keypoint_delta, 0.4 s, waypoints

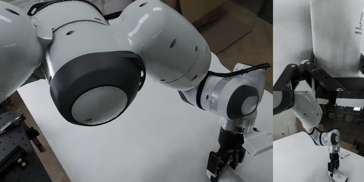R 256 737 274, -11 84 -53, -82 -37 -43, 73. Camera 767, 0 77 64, 100 0 0

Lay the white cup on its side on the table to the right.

R501511524473485486538518518
